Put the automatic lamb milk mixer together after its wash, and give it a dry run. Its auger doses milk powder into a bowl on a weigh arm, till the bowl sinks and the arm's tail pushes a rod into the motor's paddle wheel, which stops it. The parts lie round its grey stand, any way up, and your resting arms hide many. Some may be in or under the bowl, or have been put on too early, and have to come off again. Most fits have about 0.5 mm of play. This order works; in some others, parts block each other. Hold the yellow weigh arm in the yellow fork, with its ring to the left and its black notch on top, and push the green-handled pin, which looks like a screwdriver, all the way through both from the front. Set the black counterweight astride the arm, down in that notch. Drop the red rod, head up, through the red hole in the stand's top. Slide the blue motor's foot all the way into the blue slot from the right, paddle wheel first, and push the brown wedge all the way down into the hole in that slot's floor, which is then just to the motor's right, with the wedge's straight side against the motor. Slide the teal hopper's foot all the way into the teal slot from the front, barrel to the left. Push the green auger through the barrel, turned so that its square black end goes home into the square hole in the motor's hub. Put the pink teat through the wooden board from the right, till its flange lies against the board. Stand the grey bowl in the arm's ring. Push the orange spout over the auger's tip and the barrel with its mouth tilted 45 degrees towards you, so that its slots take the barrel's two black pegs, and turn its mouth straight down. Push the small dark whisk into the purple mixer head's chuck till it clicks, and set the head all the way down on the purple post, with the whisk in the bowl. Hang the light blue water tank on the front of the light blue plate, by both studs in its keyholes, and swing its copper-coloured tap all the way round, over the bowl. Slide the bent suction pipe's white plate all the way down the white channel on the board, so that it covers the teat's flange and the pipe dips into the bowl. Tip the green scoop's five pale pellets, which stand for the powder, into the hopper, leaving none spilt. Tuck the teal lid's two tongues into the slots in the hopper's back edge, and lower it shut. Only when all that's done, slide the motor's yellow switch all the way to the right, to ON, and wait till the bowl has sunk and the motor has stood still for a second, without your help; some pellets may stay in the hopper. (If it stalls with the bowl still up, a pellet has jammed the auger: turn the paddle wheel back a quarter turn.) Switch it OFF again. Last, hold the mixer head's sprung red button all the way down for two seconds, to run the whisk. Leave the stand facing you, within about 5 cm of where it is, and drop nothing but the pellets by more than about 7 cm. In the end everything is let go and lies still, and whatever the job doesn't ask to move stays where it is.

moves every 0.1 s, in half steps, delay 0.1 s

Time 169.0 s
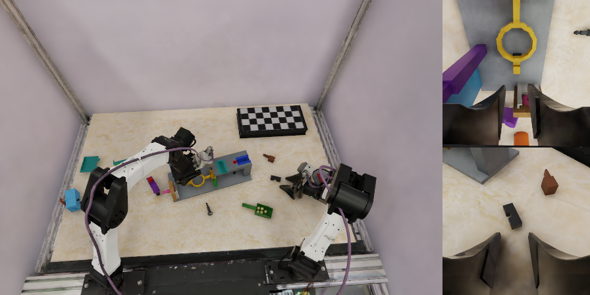C556 R567744374423523559560498580045 L465729368527596508530499405037

R518490482
R516488485498498501500
R521488486
R523486485
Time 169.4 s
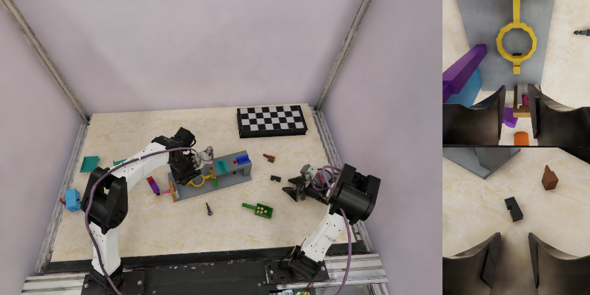C556 R569744371422524558559498580045 L465729368527596508530499405037

R521486486
R514486490
R509486495
R508486498
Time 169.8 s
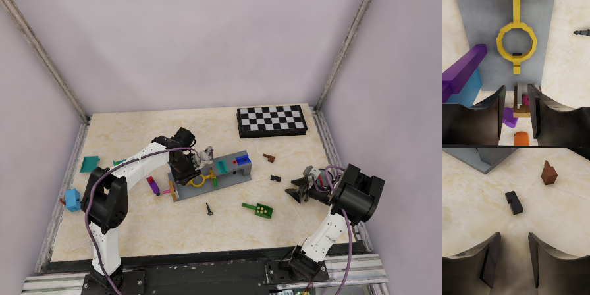C556 R571744369422526558559498581045 L465729368527596508530499405037

R509486502
R510486505
R510486507
R509486508
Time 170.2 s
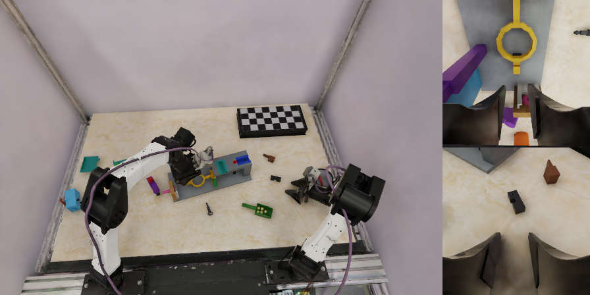C556 R572743369422526557559498581045 L465729368527596508530499405037

R503488503
R498492501
R498492501
R499492502
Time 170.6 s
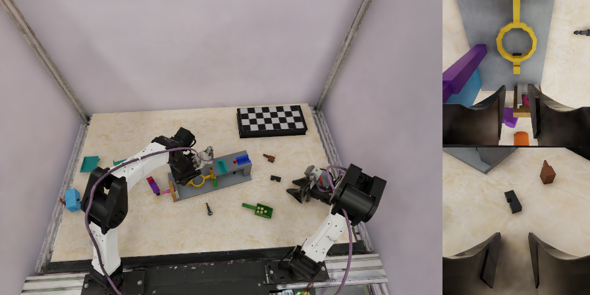C556 R573743369422526558559499580045 L465729368527596508530499405037

R499492502
R499494502
R499494502
R499496502
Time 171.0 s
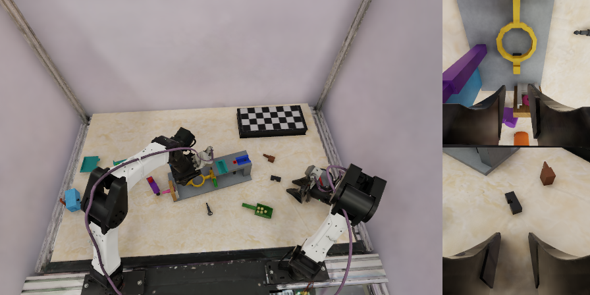C556 R572742369422525558559499581045 L465729368527596508530499405037

hold
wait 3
R498492501499496498500
R496484501499494496500
R497476503498494494500
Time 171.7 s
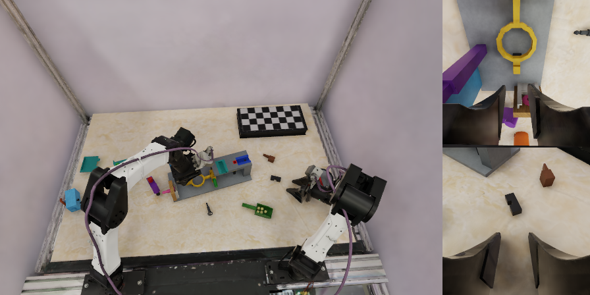C556 R572742370422524558559498581045 L465729368527596508530499405037

R494474500496494493500
R494472495495494491500
R496470499497492488500
R496470499494490485500
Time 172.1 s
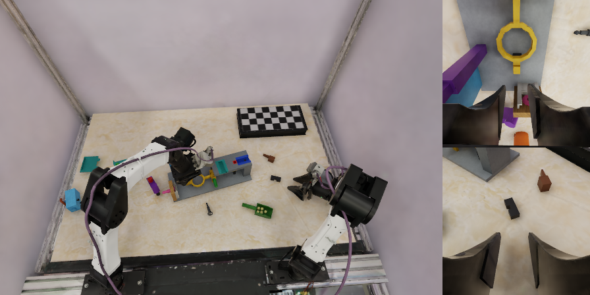C556 R573738370421524557558498581045 L465729368527596508530499405037

R493472498491490484500
R492470494491490482500
R492468494488488481500
R494464495487486477500
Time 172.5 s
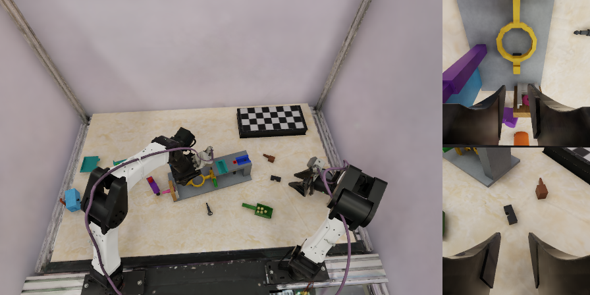C556 R573732372420527554555497583045 L465729368527596508530499405037

R495460497484484473500
R494462495483480470500
R491464492480478466500
R493480492477476463500
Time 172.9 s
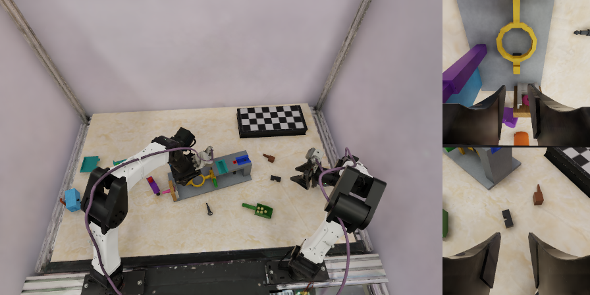C556 R573725375420536548549494587045 L465729368527596508530499405037

R492494488474476462500
R494522485474474460500
R495546485473474458500
R497568482474478462500
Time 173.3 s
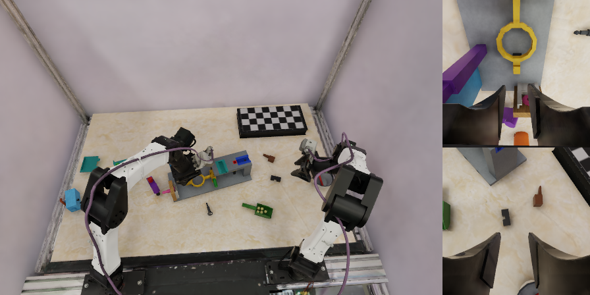C556 R571721377422550537538492592045 L465729368527596508530499405037

R501576483476482467500
R506568484480486475500
R509558489487488477500
R508548493490488480500
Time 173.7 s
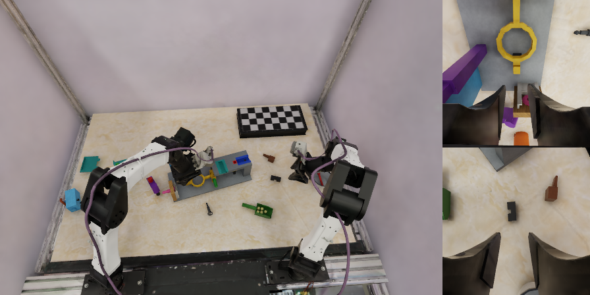C556 R570728376425560526531497595045 L465729368527596508530499405037

R507542496494490479500
R505540496494490481500
R506538498494490481500
R505540494493490483500
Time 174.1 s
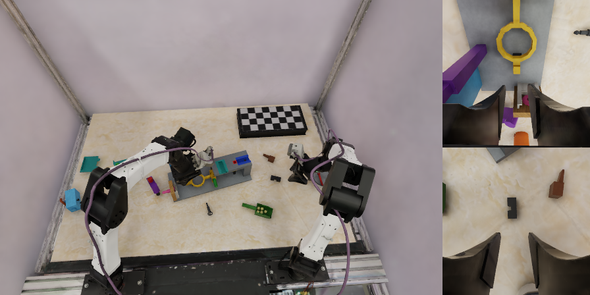C556 R570732376427564523528497596045 L465729368527596508530499405037

R504538493492492486500
R506532492492494488500
R506524492494494487500
R506522492495494489500
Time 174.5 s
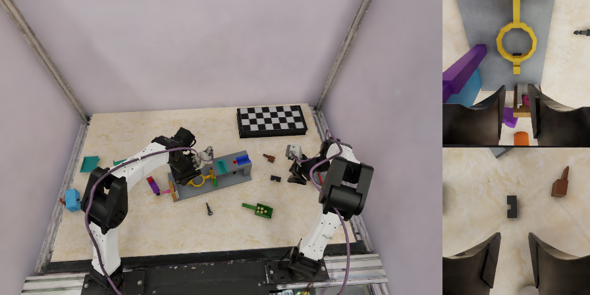C556 R570734376428566521526498597045 L465729368527596508530499405037

R506522492495494489500
R504520493495494489500
R504518493495496491500
R503512495496496495500
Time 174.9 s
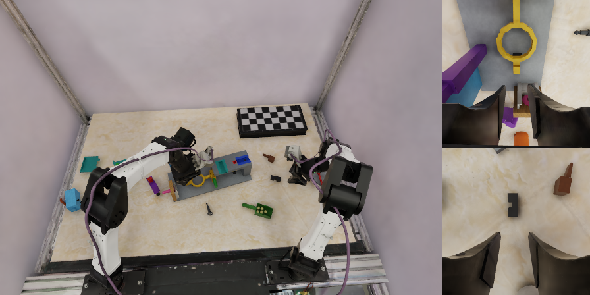C556 R570735376430568519525498597045 L465729368527596508530499405037

R503506497
R501504498
hold
R500496500
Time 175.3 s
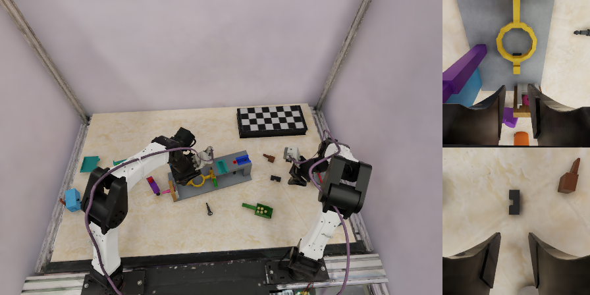C556 R571737375431570517523499597045 L465729368527596508530499405037

R500496500
R500496500
R500494500
R500496500
R500496500
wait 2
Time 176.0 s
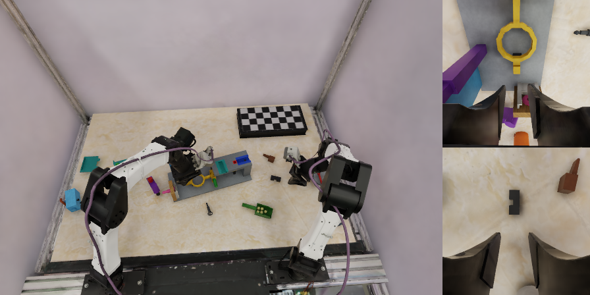C556 R571737375431570517523499597045 L465729368527596508530499405037

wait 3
R483510505
R472518510
R472520510
R469528507
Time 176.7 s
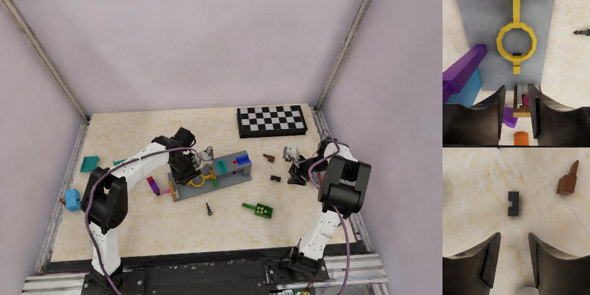C556 R570737377431570517522498598045 L465729368527596508530499405037

R471532500
R474534497497506503500
R476530497497504503500
R477528499
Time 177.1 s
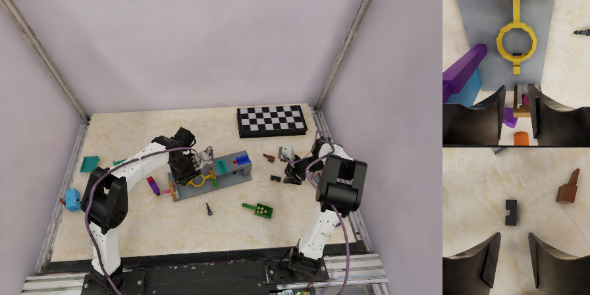C556 R566739378431570517522497598045 L465729368527596508530499405037

R479526500
R480526497
R479526494
R479526494
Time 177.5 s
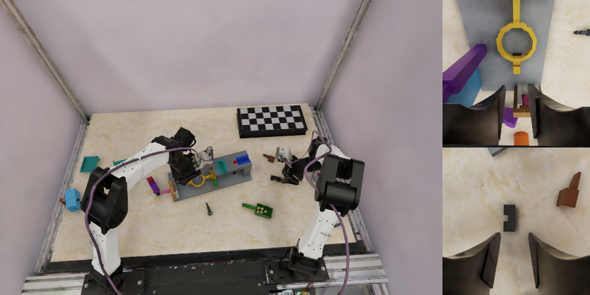C556 R565741379431571518522497598045 L465729368527596508530499405037

R483522492
R485518492
R489516491
R489514491
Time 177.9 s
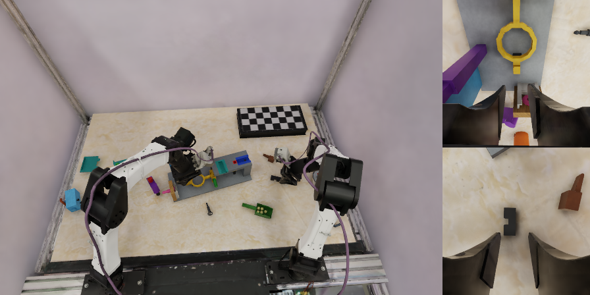C556 R563742379431571518522497597045 L465729368527596508530499405037

R488514489
R488514489
R491512490
R493506496
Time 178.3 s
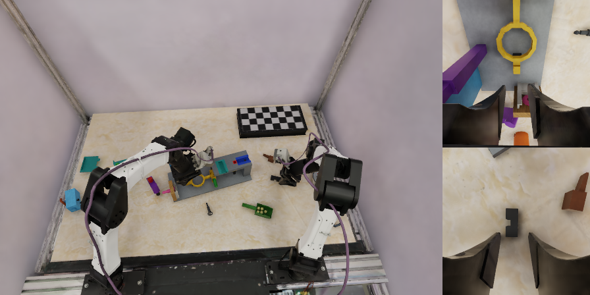C556 R563744378431571517523499597045 L465729368527596508530499405037

hold
hold
hold
hold
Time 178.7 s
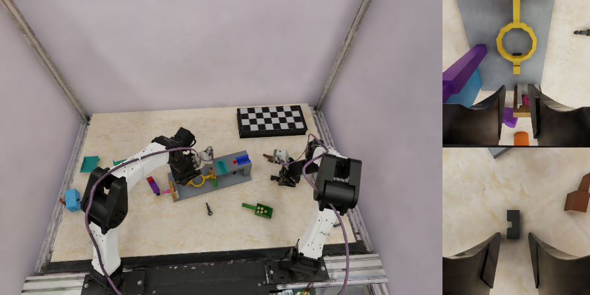C556 R562744378431570517523499597045 L465729368527596508530499405037

hold
hold
R501500498500500500460
R501500498500500500460
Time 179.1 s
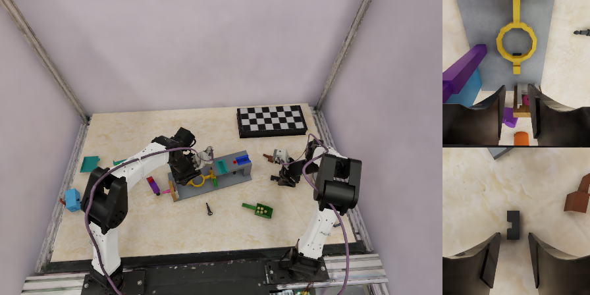C556 R562744378431570517523499597039 L465729368527596508530499405037

R502500499500500500467
R502500499500500500483
R502500499502500499483
R502500501502500499483
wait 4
R502476499 L506482500498494494500
R499454498 L515466500496486487500
R498428499507498502490 L522442498494476479500
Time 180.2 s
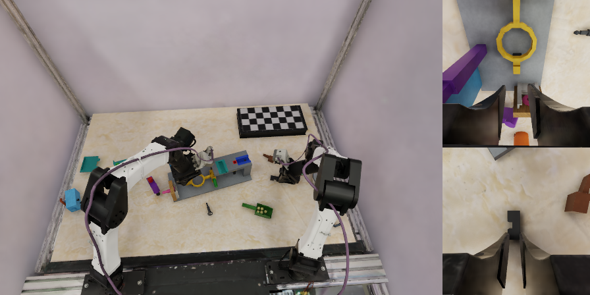C556 R562744378430570517523499597018 L465729368528596508531499405037

R499404502514496504490 L533418499492470471500
R481376508526490509490 L536390502492466465500
R461360509536484515490 L538378501489462462500
R437354504539482520490 L536372496482462459500
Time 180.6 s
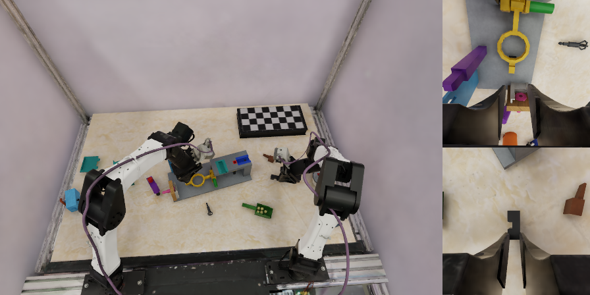C556 R560736376429568517521497598018 L469720368536593509541493409037

R418354499538480524490 L536374489477462459500
R398360492537476527490 L537374485474462460500
R390368486531474528490 L536374481472464460500
R388376481527476529490 L537372479469466459500
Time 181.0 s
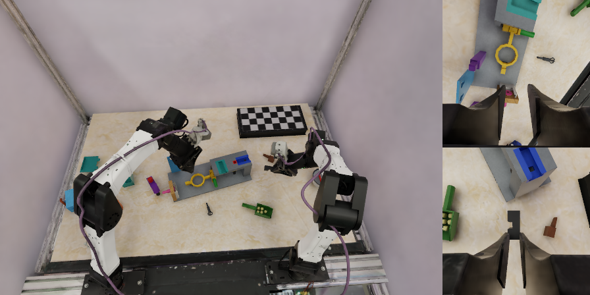C556 R550718376421558522513481597018 L474703369551586511554479418037

R387380479525478528490 L538376481467468458500
R387380479523478529490 L538388481463470459500
R387378479523478529490 L541400482459472460500
R399388484521480527490 L542428486456476465500
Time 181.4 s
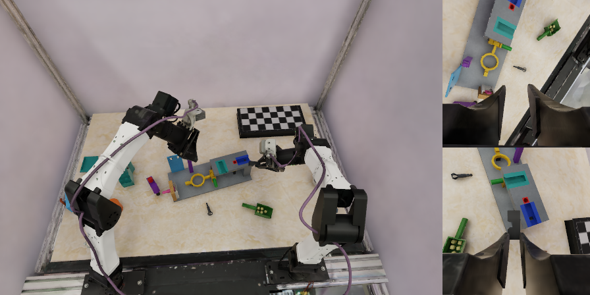C556 R533704372413547516503472596018 L478682368565575513559461429037

R412396490520482525490 L540454488456480469500
R422400496519484523490 L537472491457482473500
R429398498521484523490 L538482495462484476500
R438396502523484522490 L537482499468486476500
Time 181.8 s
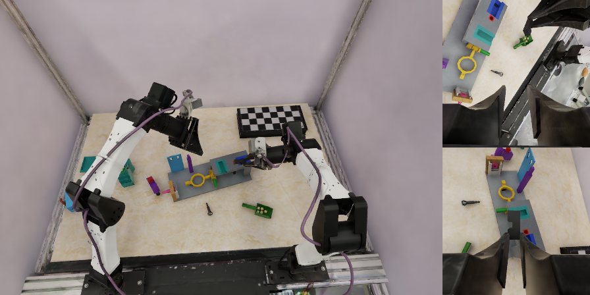C556 R519695369408538509496469595018 L483672366574567510559443443037

R445394504525486522490 L537486504473490479500
R456398505525488520490 L536488510479492479500
R461408503522488517490 L533492513484494482500
R470418505521490515490 L530496516489496484500
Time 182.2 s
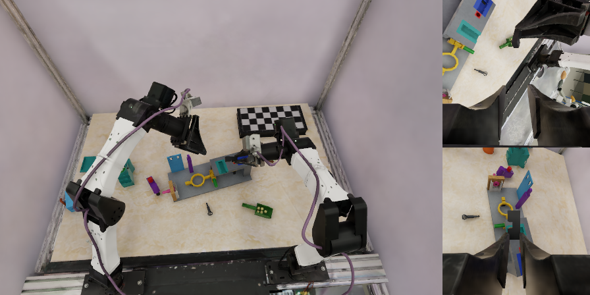C556 R512688368405532505493465593018 L486669364578562507558433454037

R479430506518494511490 L532504516487498485500
R487444506515496510490 L534510515485498486500
R491448505515498508490 L536514515485498484500
R491450505515498508490 L536518515483498484500
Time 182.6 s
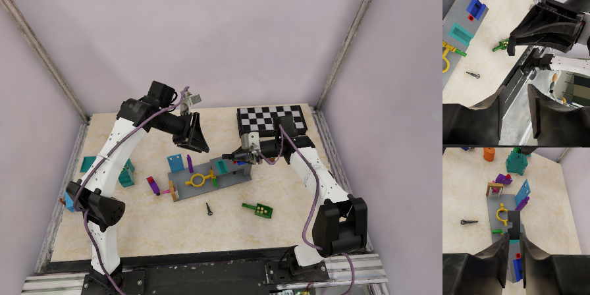C556 R510685368404529503492463593018 L488668364581558506555428458037

R491450505515498508490 L536516515485496484500
R493454504514498506490 L535506513489498482500
R495462504512498505490 L531502512492498486500
R496478501507498502490 L525492507499500488500
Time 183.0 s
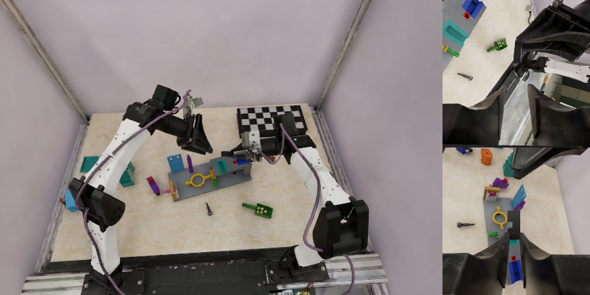C556 R509680369404527504492459591018 L491672366583556504554422467037

L520486505501502489500
R500508500 L519490501502504491500
R502510501 L516492499502504491500
R502510501 L516492499502504493500
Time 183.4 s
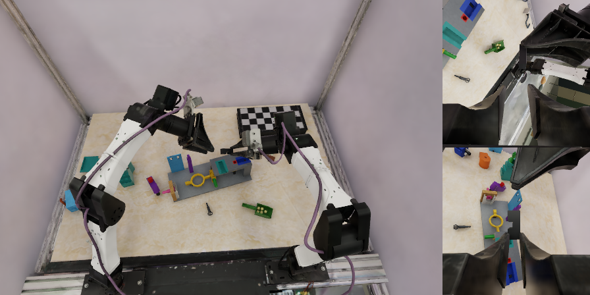C556 R509678369403525504492456589018 L492671366584554504552421469037

R502510501 L515494500502504493500
R502510501 L510496499
R502510501 L506498500
R502508501
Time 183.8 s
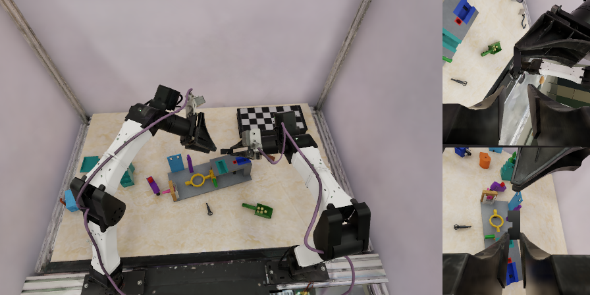C556 R509678369403525504492456590018 L494670366586551504549420467037

R501508502 L498504501
R501506504 L498504501
R501506504 L498506501
R501504504 L498504501
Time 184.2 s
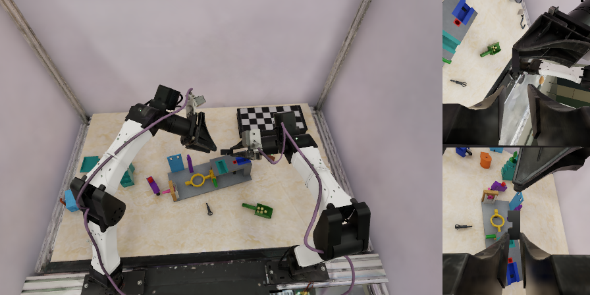C556 R509678369403526503492457590018 L494670366586551503549419467037

hold
hold
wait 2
L508510500
L517520501496498501500
